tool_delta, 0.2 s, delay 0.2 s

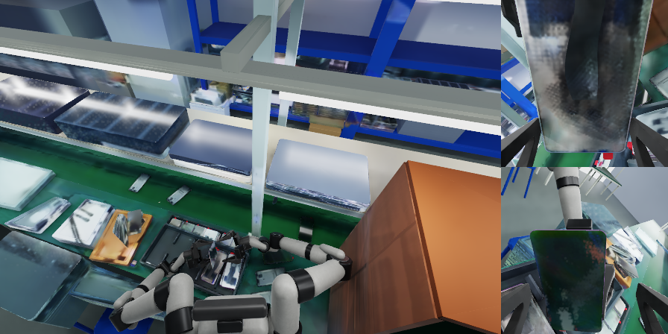R -127 992 386, -95 20 -22, -30 -62 72, 88. L -184 1079 420, 98 -13 18, 22 65 -73, 75. Camera 1264, 0 74 67, 100 0 0

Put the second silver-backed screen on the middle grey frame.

R502499511500500500501 L506495500509503497488
